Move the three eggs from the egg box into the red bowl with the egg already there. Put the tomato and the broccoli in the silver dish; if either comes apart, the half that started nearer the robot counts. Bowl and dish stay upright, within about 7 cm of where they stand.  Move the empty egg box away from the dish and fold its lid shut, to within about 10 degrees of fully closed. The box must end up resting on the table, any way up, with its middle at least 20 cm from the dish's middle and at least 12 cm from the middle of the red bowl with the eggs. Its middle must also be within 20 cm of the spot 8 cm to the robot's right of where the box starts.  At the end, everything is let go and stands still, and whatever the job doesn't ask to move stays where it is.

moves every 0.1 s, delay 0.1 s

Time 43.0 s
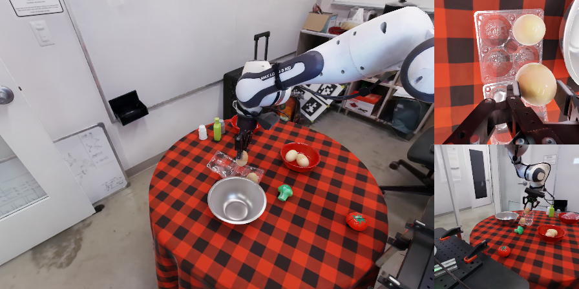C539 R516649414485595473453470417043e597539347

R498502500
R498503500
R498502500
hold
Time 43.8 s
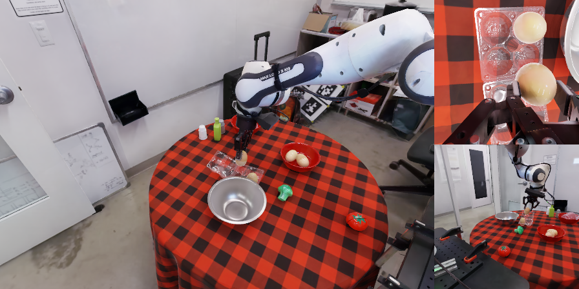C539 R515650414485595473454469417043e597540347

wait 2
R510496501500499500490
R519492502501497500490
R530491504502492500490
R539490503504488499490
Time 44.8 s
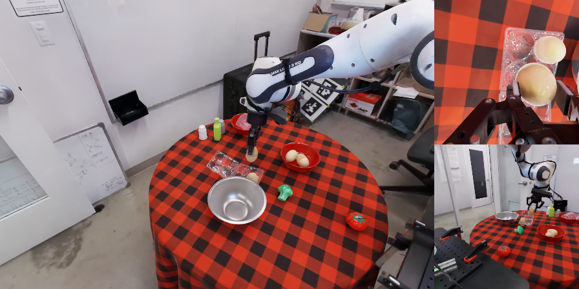C539 R529648419488596475473473408043e603534348

R546492497509482498490
R548492497508483498490
R551493498508482498490
R548494498508483498490
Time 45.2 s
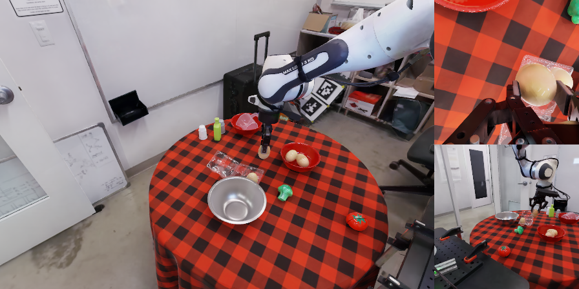C539 R539647421492597479488478403043e607527348

R551495499509482498490
R553496499510480498490
R543496497509483498490
R543499496509482498490
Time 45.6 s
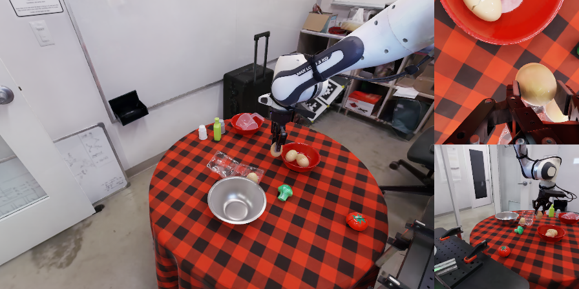C539 R552648423495599484505485401043e612522348

R543502497510479498490
R544509498511477498490
R545515498511476498490
R539521497509479498490
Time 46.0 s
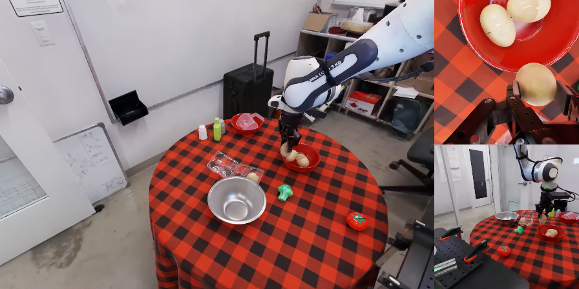C539 R562651425497600491524492403043e617519348

R530522496508484498490
R521520496507488499490
R514518497506490499490
R510514497505493499490
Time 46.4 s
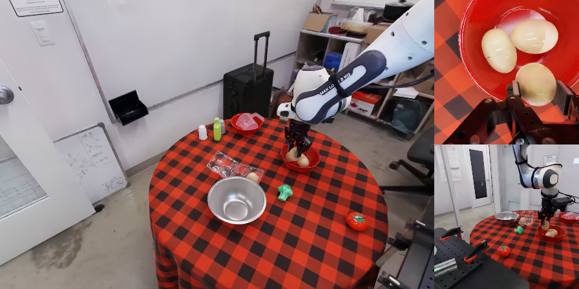C539 R571658425499600496538497408043e619519349

R508512498504495499490
R506510499503497500490
R505510499503497500490
R504510500503498500490
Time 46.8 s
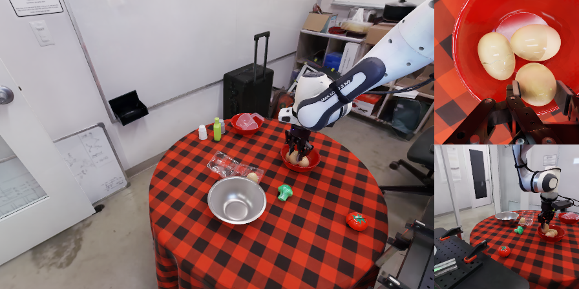C539 R572662424499600497542498409043e619521350

R504510500503498500490
R504510501503498499490
R503508502503498499490
R503505503504498499490
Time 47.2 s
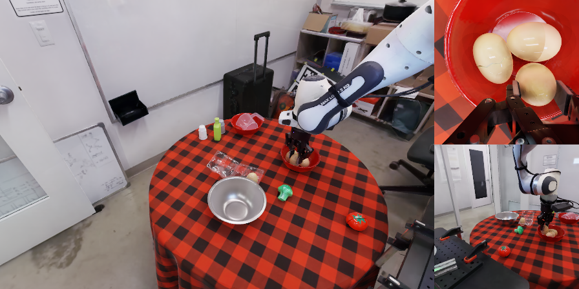C539 R573665423499600497542497409043e619522351

R502503504504498499490
R502501504504498499490
R502500504504498499490
R502500504504498499514
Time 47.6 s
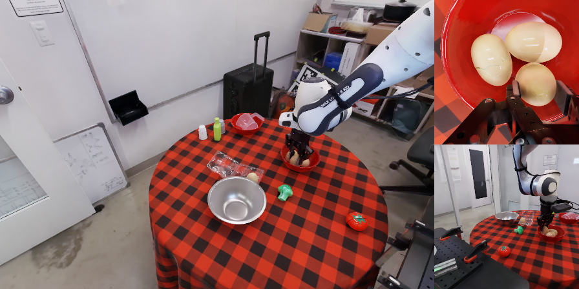C539 R573666423499600497542498409043e619523351

R502500504503499499513
R502501502503499499513
R501501500502500500508
R500501498
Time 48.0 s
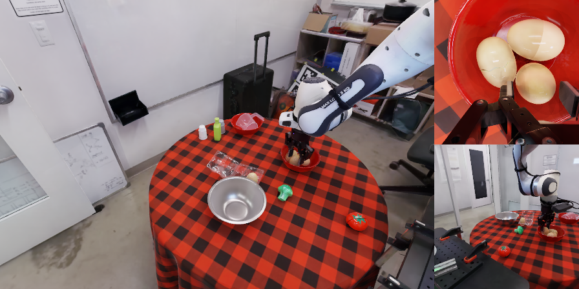C539 R573666425500600500544500410056e619523351

R501500496
R501499497
R501499498
R501498499
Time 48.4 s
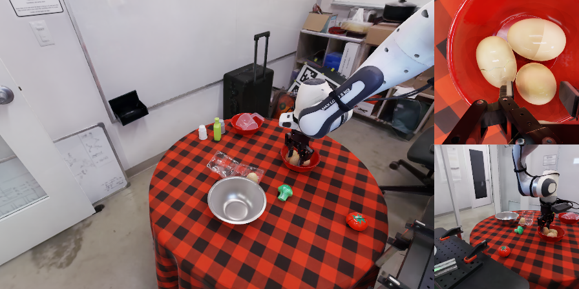C539 R573667425499600500544501410056e618523351

R501498499
R501497499
R501497499
R501497499
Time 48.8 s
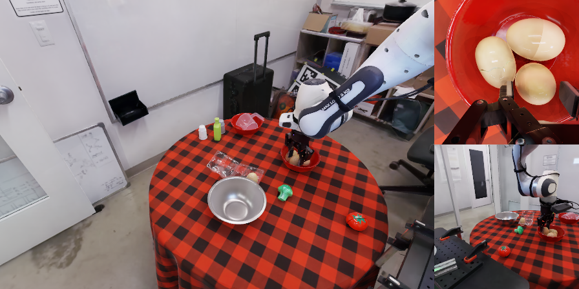C539 R573666425499600500543501410056e618523351

R501497499
R501498499
R501498499
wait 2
R500491500
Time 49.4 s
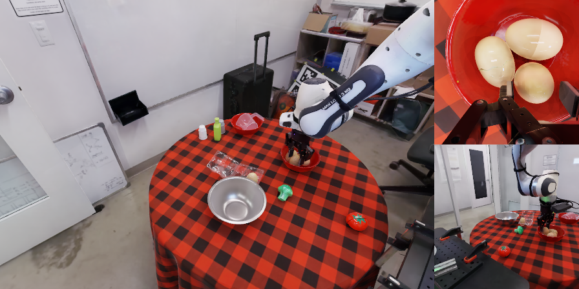C539 R573666424499600500543501410056e619522350

R499481500
R490465495499496500500
R481452489499493499500
R470455481498486499500
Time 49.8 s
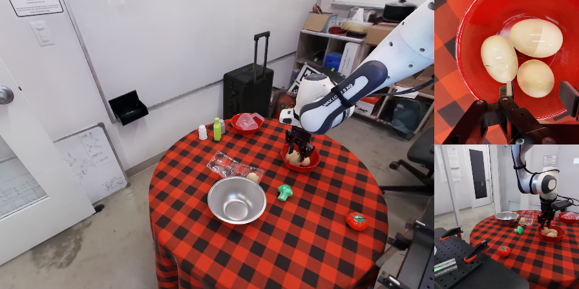C539 R571659425499600502544502410056e618518348

R464462476498480499500
R473478479498483499500
R472490479498483499500
R469496479497482499500
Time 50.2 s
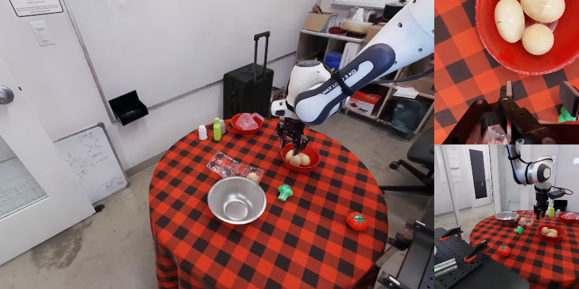C539 R562649420499600502556503417056e617512344

R468498480497483499500
R462500480498483499500
R459501481498482499500
R457503482498482499500
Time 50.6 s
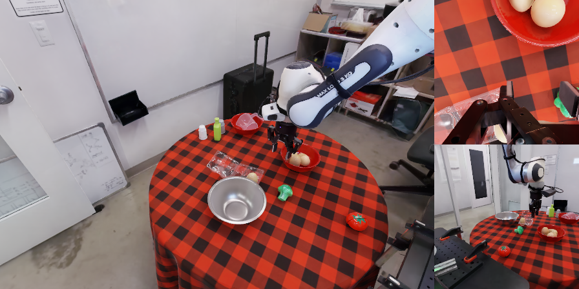C539 R551649413499600502569502428056e614512342

R455505483498480499505
R454507485498480499505
R459509490498482500500
R463512492498484500500
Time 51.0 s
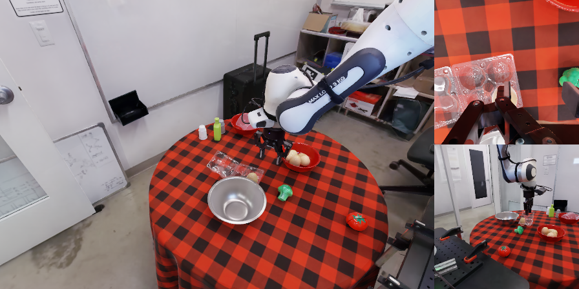C539 R539648406500600502581501441061e609513341

R468513495498487500500
R472513497498489500500
R474512499498490500500
R479510501497492500500
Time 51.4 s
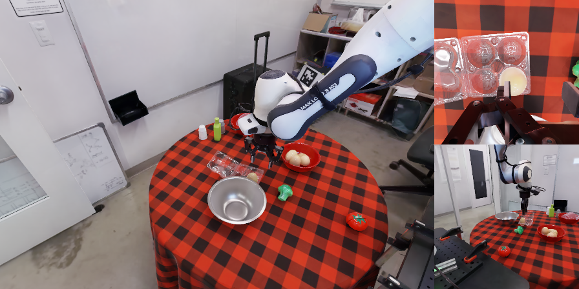C539 R532650402499600502587502450061e606515341

R482511502497494500500
R485512503498495500500
R486513503498496499500
R485514502498496499500
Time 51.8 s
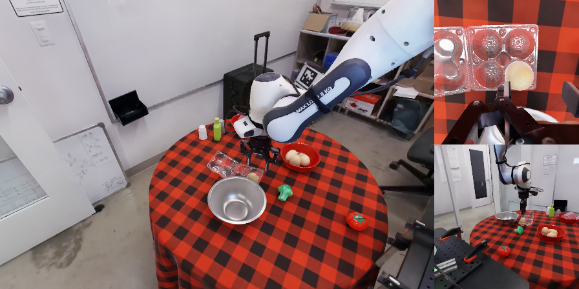C539 R530651402499600502588501453061e605517341

R485514502498496500500
R486514503498496500500
R488511504498497500500
R490509505498497500500
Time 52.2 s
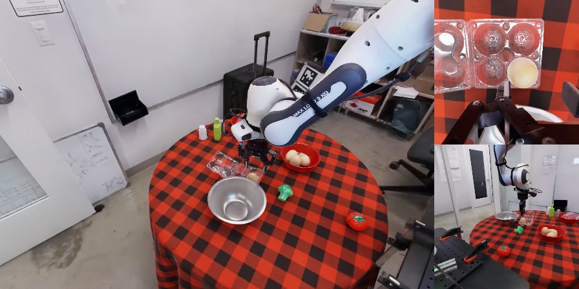C539 R528654400500600501589501455061e604518342

R491507505498497500500
R492506505
R492506505
R492506505
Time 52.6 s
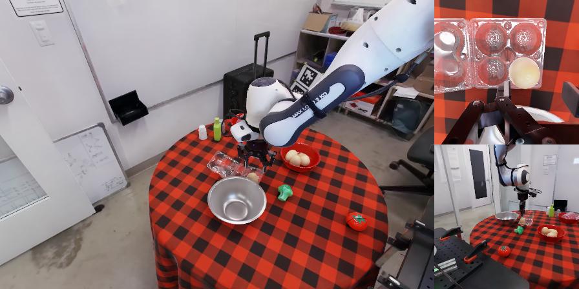C539 R528654401500600501590501456061e603520342

R492505505
R493503504
R495501503
R497499502
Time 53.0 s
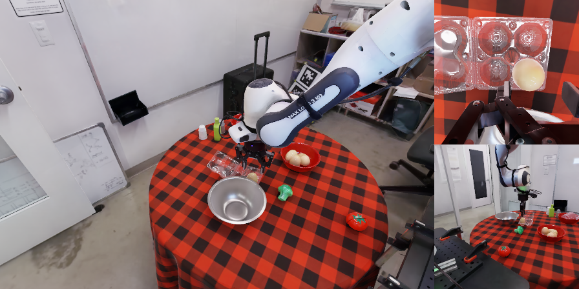C539 R526656402500600500590500457061e602522343

R499498501
R500498499
R501498498
R501499498
